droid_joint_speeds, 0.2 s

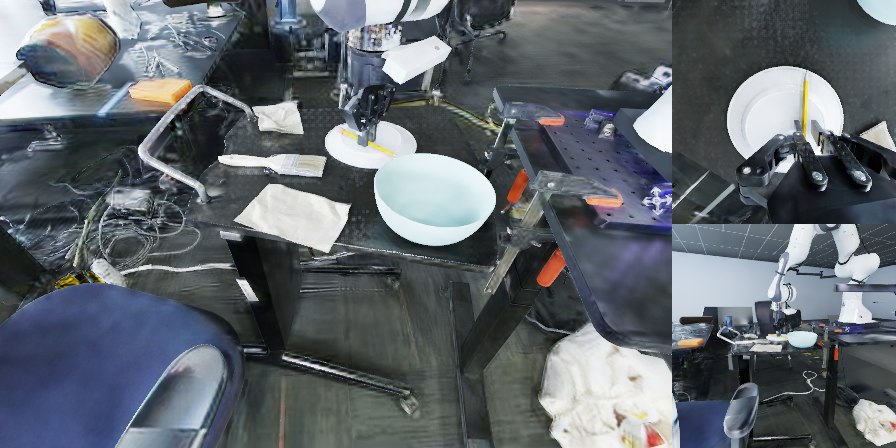R joints -155 -42 151 -132 65 159 -28, 451 -117 30, 0 -1 -100, 56 83 -1, 21. Camera 429 465 360, 10 -71 -70, -99 -14 0

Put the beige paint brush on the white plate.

[0.39, 0.34, -0.45, -0.19, -0.43, -0.22, 0.40, 0.65]
